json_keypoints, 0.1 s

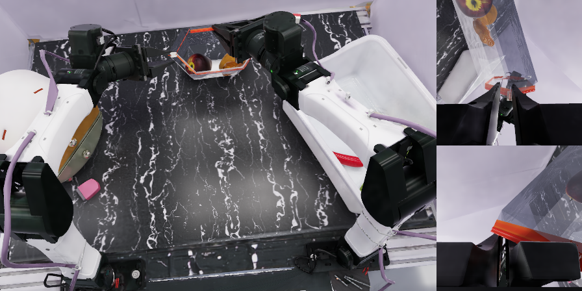R 512 -33 266, 85 45 -27, -29 -3 -96, 2. L 483 103 215, 53 -70 -48, 68 2 73, 18. Camera 17 10 825, 35 -2 -94, -9 -100 -1
{"right": {"points": [409.7, -86.7, 298.8, 515.1, -32.8, 276.6, 508.9, -33.5, 256.0]}, "left": {"points": [419.6, 187.4, 272.1, 496.3, 103.7, 228.8, 470.0, 102.9, 200.8]}}

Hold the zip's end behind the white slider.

{"right": {"points": [408.5, -86.3, 296.5, 513.5, -32.3, 272.8, 507.7, -33.0, 253.7]}, "left": {"points": [420.2, 192.6, 274.1, 497.9, 108.9, 232.7, 472.3, 107.6, 204.7]}}
